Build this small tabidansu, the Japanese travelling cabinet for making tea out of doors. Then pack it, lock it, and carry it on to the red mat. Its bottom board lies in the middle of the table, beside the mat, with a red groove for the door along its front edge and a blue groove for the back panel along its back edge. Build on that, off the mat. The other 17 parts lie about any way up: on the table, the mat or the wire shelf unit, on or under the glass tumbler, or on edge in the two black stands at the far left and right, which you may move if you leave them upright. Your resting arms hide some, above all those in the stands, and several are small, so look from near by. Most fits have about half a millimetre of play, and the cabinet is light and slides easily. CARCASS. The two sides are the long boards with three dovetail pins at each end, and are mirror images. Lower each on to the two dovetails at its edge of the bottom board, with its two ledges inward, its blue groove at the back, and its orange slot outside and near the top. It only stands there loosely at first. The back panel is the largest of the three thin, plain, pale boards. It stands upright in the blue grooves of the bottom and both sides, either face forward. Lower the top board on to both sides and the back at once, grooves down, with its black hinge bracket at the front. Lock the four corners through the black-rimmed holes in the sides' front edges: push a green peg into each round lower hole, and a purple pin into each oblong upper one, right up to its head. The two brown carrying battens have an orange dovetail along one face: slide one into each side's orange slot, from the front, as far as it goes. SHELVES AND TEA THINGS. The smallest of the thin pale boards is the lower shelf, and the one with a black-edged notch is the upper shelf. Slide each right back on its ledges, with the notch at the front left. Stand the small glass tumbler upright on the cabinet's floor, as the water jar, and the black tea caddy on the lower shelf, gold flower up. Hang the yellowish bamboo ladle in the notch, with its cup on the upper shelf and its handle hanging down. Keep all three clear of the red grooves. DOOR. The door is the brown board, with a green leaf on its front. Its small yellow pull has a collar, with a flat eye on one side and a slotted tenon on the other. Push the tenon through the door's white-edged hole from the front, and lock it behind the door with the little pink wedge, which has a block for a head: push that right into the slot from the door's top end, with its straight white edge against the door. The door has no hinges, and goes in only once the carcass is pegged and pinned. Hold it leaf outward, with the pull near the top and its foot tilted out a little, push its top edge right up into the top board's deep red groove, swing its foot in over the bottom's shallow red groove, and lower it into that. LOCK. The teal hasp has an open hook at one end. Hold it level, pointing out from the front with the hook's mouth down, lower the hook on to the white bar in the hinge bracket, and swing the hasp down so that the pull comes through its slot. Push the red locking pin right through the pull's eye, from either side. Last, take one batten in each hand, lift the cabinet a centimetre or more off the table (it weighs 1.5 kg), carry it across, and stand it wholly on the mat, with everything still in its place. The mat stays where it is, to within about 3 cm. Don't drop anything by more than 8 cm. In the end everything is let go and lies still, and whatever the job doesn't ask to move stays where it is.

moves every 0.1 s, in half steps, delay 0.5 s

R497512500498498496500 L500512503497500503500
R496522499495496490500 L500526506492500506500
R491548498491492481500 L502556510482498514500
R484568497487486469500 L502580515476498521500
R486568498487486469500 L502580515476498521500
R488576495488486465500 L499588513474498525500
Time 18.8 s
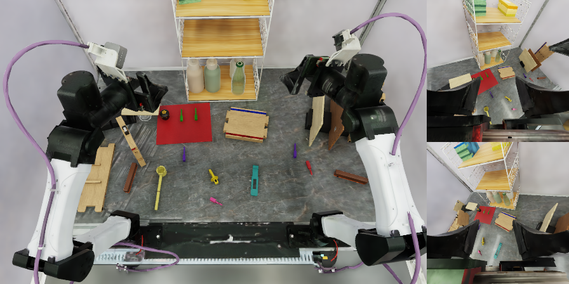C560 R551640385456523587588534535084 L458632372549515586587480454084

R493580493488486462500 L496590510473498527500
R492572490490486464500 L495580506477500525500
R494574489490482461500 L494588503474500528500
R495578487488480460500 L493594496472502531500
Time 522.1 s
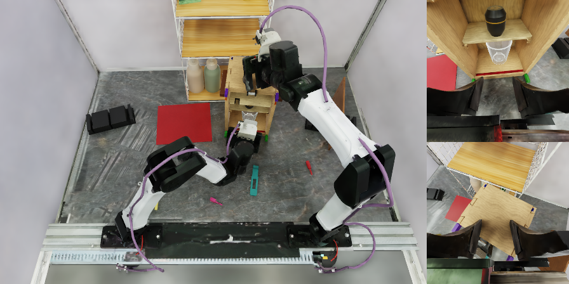C560 R528666411466546582592500538070 L524725393519514597598503480069

R501522493493498496500 L497504500
R501522493493498496500 L499508499
R501522493491498498500 L500508500
R501524493491498498500 L500508500
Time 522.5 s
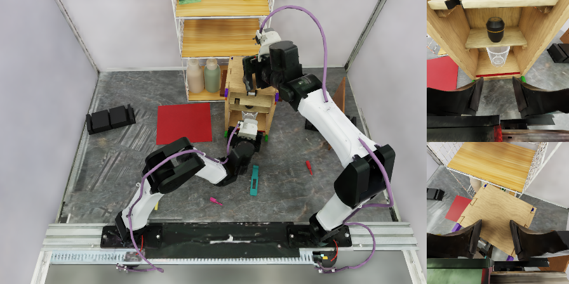C560 R528666411466546582592500538070 L525719392519510598598499481069

R501522493493498496500 L500508500
R501524493493498496500 L500508500
R501522493493498496500 L500508500
R501522493493498496500 L500508500
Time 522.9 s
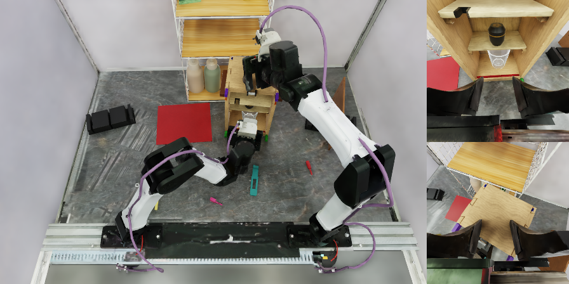C560 R528666411466546582592500538070 L525719392518510598598499482069

R501522493493498496500 L500508500
R503516494493498496500 L497508497496502502467
R503508494494498497500 L494508495496502502467
R501490496496500499500 L482508490490500502477
R501470499499500499500 L474504484485500502500
R501464501 L462496476479500500500
R501458501506500503500 L453488474474500498500
R500458503509500505500 L446494470470498500500
R499458504512500505500 L445504466466500502500
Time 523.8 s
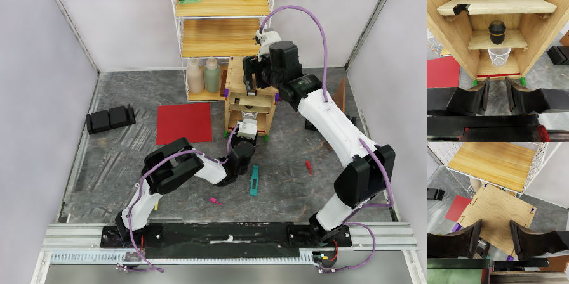C560 R528666411466547582592500538070 L524721391518512598598501482036

R502452504512502505500 L436516466462498503500
R503448506510502507500 L429524465459498506500
R520440505510508507500 L425524464459496506500
R537430507512514508500 L423526460456496506500
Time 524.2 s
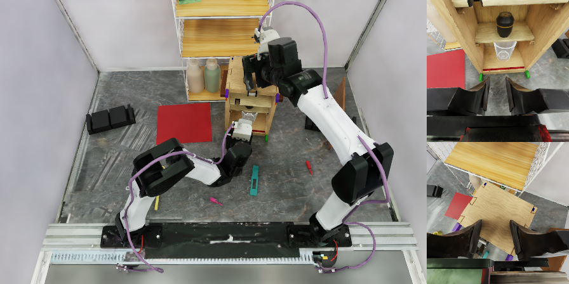C560 R529666410467551580592500538070 L518719387518521596598500482036

R566426511512526511500 L423526457456496506500
R591422513513536512500 L424526456456496506500
R593420514515538513500 L434526462464496507500
R610424513512544514500 L439526461464496507500
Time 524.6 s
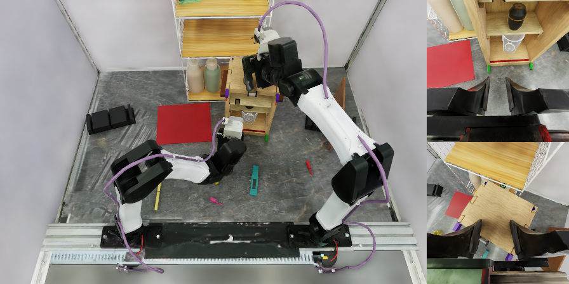C560 R529666409467553578592500539070 L510718382517535592598499482036

R620430514512548514500 L439526461465496506500
R633436518512552514500 L434524459464496507500
R638448517511554512500 L429520460462496506500
R634460519506552511500 L429518457462496506500
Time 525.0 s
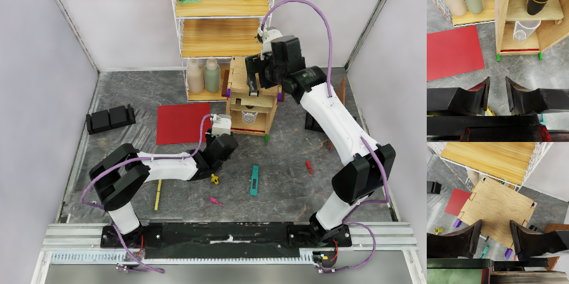C560 R534666408470556577593502535070 L500718377515550585599498484036

R630466521509548508500 L428520454459496506500
R604464522511538502500 L446518462469496504500
R607476522507536501500 L444520457468498506500
R613492519501536499500 L440518456465498506500
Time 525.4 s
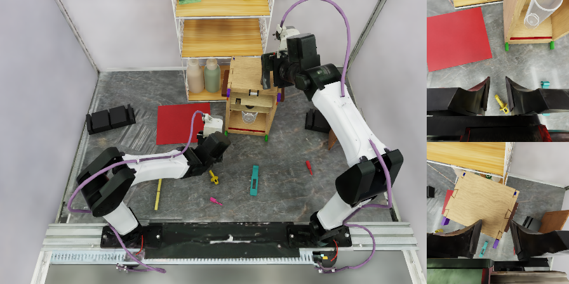C560 R547667406479562576598508521070 L493720372513562577599498485036

R630508518496538496500 L428518451462496506500
R617508517497534492500 L441514460468496506500
R618524515491532486500 L443514456465498506500
R604512522498526490500 L440516451462498506500
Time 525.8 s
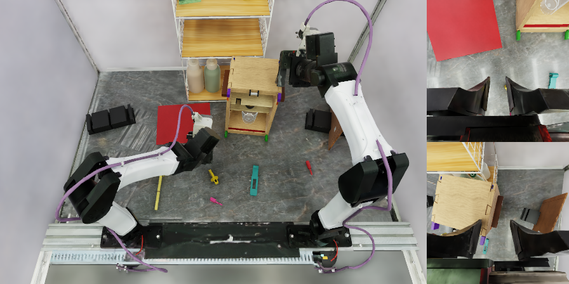C560 R556668406483564575598515509071 L485720368511572569599498487036

R599480533514522494500 L428512448459498506500
R581450544527518494500 L443506456468500506500
R581452544528514493500 L443506453468502506500
R581460544526512492500 L441508449464502507500
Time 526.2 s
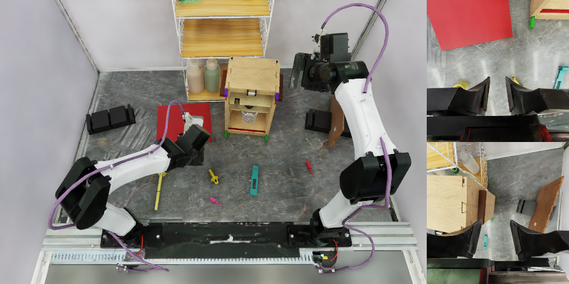C560 R570680403492578562598516493071 L477721363508581559599498489036

R591468542525512490500 L431508445459500506500
R582460547528512490500 L444504455465500506500
R584464544526510486500 L447502452466502504500
R584464541526508483500 L448500450465504503500
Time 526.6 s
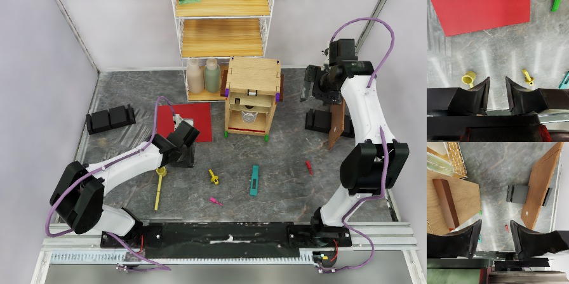C560 R580688399497586550598513484071 L469722359505588547600498491036

R592466538527508482500 L444496452465502503500
R587462541529508480500 L451494458469502502500
R581460544532508480500 L463494461472504501500
R572456549533506479500 L470492467476504500500
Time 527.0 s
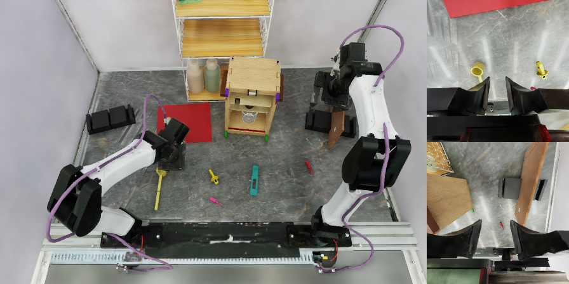C560 R589693395498591542597511480071 L460724353502594533600500493036

R572456549533506479500 L473490470479502500500
R572452552533508479500 L476490476482502499500
R568450553536508478500 L481490480484502499500
R572454552534510477500 L484490482486502501500
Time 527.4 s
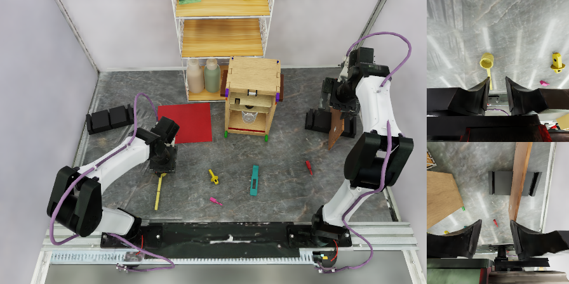C560 R596697392500593536597508478071 L452724349500598521600501494036

R577456549533510476500 L485490484486500501500
R582456550531512474500 L485490484487500499500
R585454550533512473500 L485490484487498499500
R580454551533512473500 L488490486487500499500
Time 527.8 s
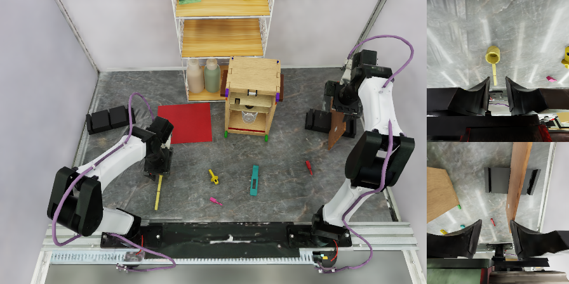C560 R597699390499594534598508480070 L449724346499599514600502493036

R576452553533512473500 L494490489489500498500
R572452555534510474500 L497490492491500498500
R571450556534510474500 L498492493491500498500
R569450558535512473500 L498492493493498499500
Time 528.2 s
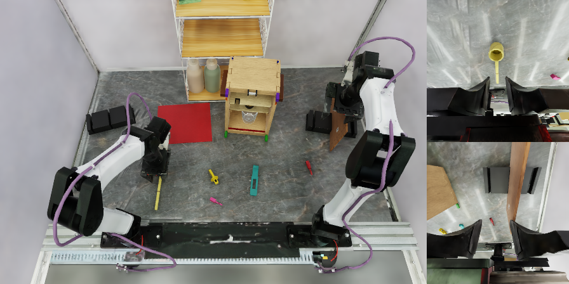C560 R599700389498595533598508480070 L446724344498599511600503493036

R569450558535512473500 L498492493493498499500
R565450559534512474500 L497494494493498499500
R557450560536510476500 L498496496494500500500
R543450560534506480500 L498500496
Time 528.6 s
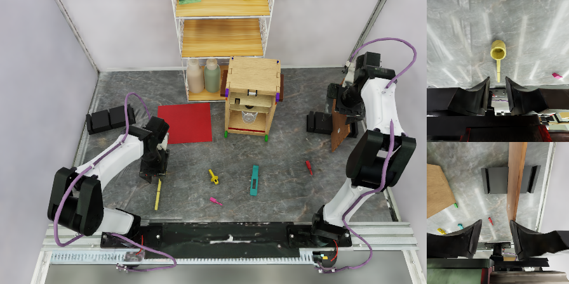C560 R599700388499595532598508481070 L446724344498600510600503493036

R530452559533504484500
R518454557532502489500
R511462550528500493500
R502476537520498496500
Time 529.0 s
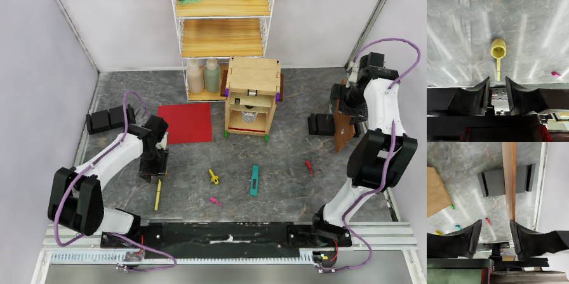C560 R604700388504595532597504477070 L446723343499600508600502494036

R490492523510496504500
R485504511503496506500
R483506506500496506500
R485506502499496507500
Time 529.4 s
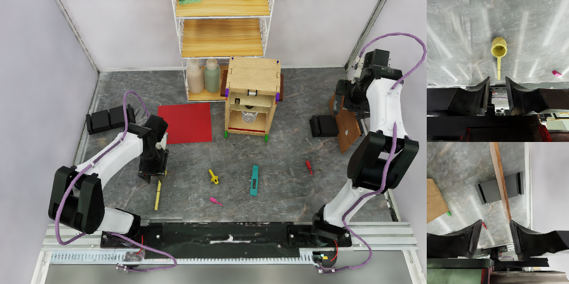C560 R609695393513590541597497475070 L445723343498600506600502494036

R487508499497498506500
R490508499497498506500
R491508498
R494508497
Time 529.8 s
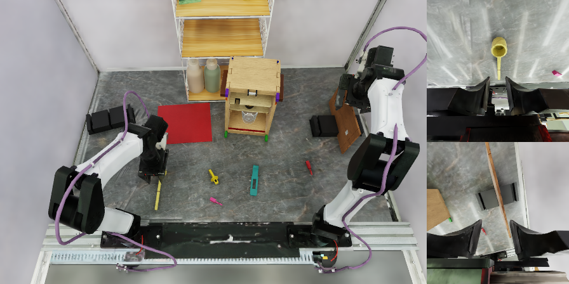C560 R610693395515588546597497475070 L445723343498600506600502493036

R496508496
R498508496
R498508496
R498508496
